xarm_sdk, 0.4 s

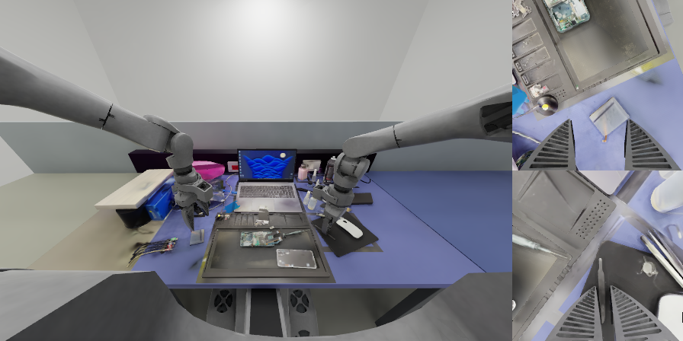R 185 -288 14, 1 -2 -100, 64 -77 2, 16. L 176 266 91, 0 0 -100, -91 42 0, 74. Base. Camera -237 26 573, 86 0 -51, 0 -100 0
right.set_servo_cartesian([185.4, -288.1, 13.9, 178.7, 0.0, 39.5])
right.set_gripper_position(110)
left.set_servo_cartesian([176.1, 265.9, 90.6, -179.8, -0.2, -114.8])
left.set_gripper_position(523)
base.move(0.0, 0.0, 0.0)

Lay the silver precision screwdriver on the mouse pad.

right.set_servo_cartesian([187.4, -281.5, 40.6, 178.9, 0.1, 48.2])
right.set_gripper_position(158)
left.set_servo_cartesian([176.1, 265.8, 90.4, -179.8, -0.1, -114.7])
left.set_gripper_position(529)
base.move(-0.2, 0.0, 0.0)
